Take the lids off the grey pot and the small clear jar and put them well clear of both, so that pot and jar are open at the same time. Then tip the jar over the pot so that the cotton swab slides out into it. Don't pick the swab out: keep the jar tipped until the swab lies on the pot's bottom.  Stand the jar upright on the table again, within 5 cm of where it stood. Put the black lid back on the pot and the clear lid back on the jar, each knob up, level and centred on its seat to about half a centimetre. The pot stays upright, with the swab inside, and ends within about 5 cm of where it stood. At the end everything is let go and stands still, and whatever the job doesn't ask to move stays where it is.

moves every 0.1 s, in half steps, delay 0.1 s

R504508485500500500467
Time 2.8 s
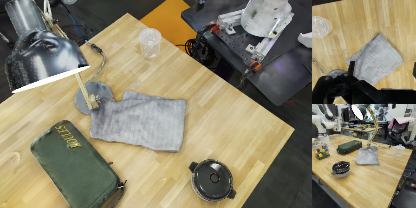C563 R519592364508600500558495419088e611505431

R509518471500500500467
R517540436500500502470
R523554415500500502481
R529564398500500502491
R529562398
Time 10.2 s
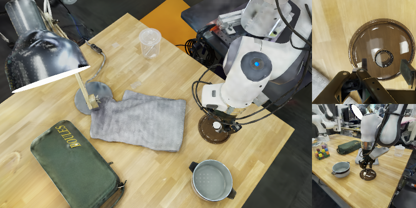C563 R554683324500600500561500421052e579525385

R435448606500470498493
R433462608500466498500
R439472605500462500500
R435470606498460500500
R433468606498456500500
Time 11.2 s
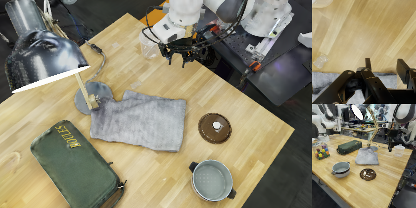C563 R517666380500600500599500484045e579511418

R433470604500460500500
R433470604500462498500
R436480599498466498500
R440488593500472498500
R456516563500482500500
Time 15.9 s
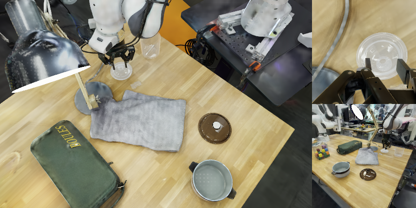C563 R464685387500600501597500522045e545538420

R532408517485492494490
R561414544477490490493
R581436558473488489500
R595466562468486487500
R595470562469486489500
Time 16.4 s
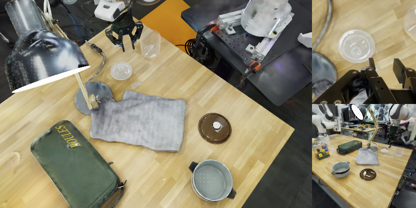C563 R480667398510598483595496532034e557524432

R597472562469486489500
R597474562469488491500
R589486559471490495500
R580496556475492497500
R549514529486494498500
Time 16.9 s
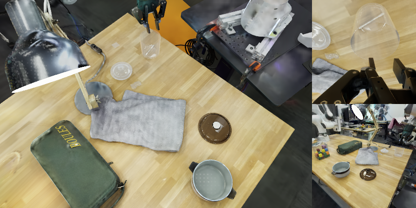C563 R503663415520590460591499542034e568517443

R519524508492496499500
R497518492
R498508498
R498498502
hold
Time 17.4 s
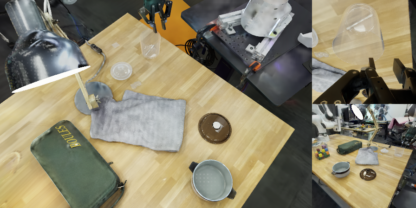C563 R506666416521588458590500543034e568518447

hold
hold
R500514500
R500526500
R498546502
R496556502
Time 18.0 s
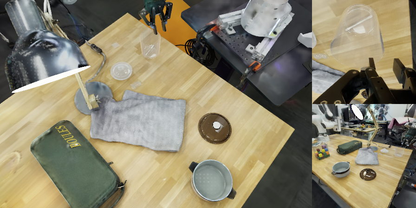C563 R506671416521588457590500543034e566520448

R496544502
R496528502
R496508502502500500466
R498504500502500500466
R500502500500500500470
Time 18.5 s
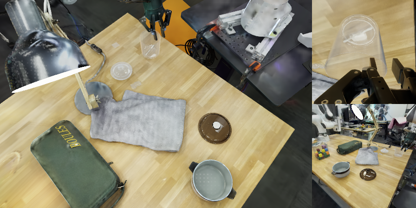C563 R506677416521588458590499544020e561524451

R498502502500500500480
R500502502500500500491
R500502500500500500494
R500502500500500500494
R500492500500500500494
R500482500
R498442502502492498494
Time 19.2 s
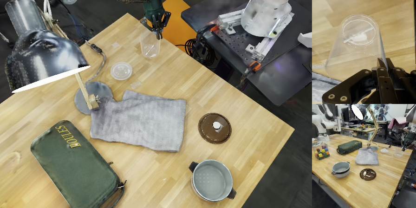C563 R506677416521588458590499544006e563522448

R496406502506486497494
R500384478513470495494
R507390451517456492494
R511432418521450492494
R509466413521452494494
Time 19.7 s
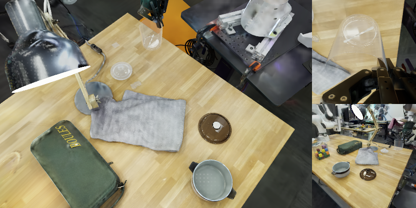C563 R506653407535591477572489569006e571515437

R508492411522452496494
R502492409522450498494
R499486412522450502494
R498488410523450504494
R496490406523452506494
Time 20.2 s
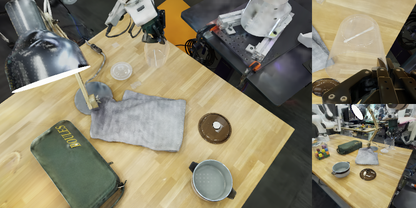C563 R508651383537592514532473591006e565518425

R494490404523452508494
R495492400521450510494
R497492398519450512494
R499492394519452512494
R498492392518452514494
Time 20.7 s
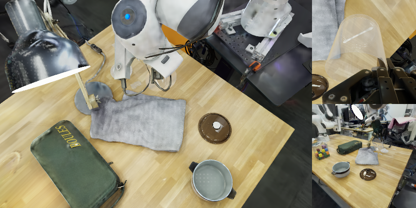C563 R508650356515589543492458590006e559526409

R502492383516450516494
R505494381514450519494
R511494378512450519494
R511496374510450519494
R515496374508452521494
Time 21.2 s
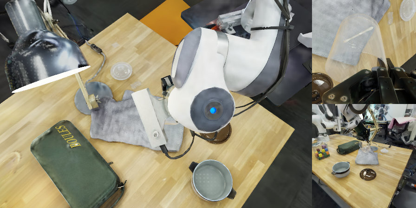C563 R511650324477583551460444573006e560536389

R517496374506454521494
R523496373504456520494
R523496373502458518494
R525496379502462518494
R528498382500464516494
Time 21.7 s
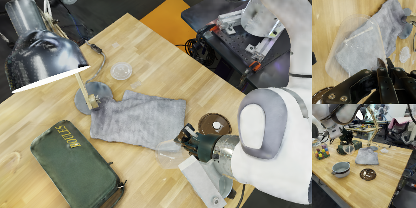C563 R518650291444574538445433551006e567545373

R519498415499476512494
R508496445499486506494
R496494480500494502494
R497492492
R500492500
